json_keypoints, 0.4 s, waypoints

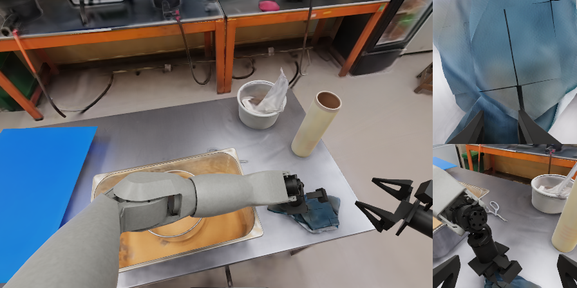R 372 -332 304, 70 65 -29, 68 -73 0, 89. L 429 -246 28, -1 -42 -91, -100 2 0, 30. Base. Head 0 55. Camera 161 59 832, 57 0 -82, 0 -100 -1
{"right": {"points": [288.1, -410.1, 339.2, 335.0, -291.9, 304.4, 409.2, -371.8, 303.9]}, "left": {"points": [430.4, -195.2, 136.5, 404.7, -245.4, 27.8, 454.3, -246.2, 27.7]}, "base": [0.0, 0.0, 0.000], "head": [0.000, 0.969]}

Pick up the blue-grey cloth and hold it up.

{"right": {"points": [288.2, -410.2, 339.4, 335.0, -292.0, 304.5, 409.2, -371.8, 304.2]}, "left": {"points": [439.8, -180.8, 258.1, 434.6, -239.4, 153.0, 454.4, -237.1, 152.6]}}
